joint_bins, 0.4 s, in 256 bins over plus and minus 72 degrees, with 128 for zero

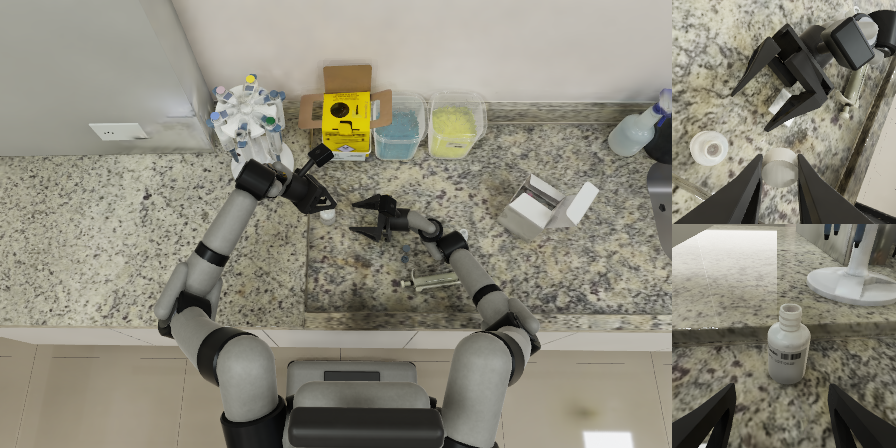R joints -17 28 -37 -73 24 -22 -57, 473 0 48, 12 98 -18, 99 -12 3, 59. L joints -28 33 -20 -112 23 81 -58, 464 61 166, -2 -69 -73, -72 -50 49, 22. Camera 15 27 1242, 35 2 -94, 1 -100 -1

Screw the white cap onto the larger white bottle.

129 127 130 127 127 130 127 172 104 121 105 146 128 136 143 32
